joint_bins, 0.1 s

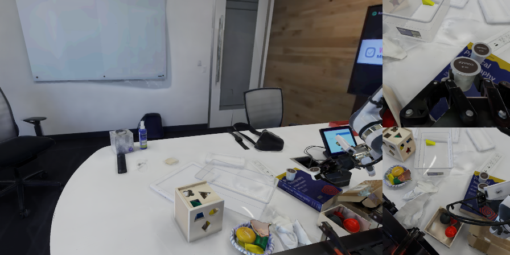R joints -48 47 11 -112 61 130 28, 516 -198 125, 41 66 -63, 84 -54 -1, 39. Camera -147 609 661, 90 -28 -35, -29 -96 3

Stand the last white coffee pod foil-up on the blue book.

127 131 128 131 128 126 126 0
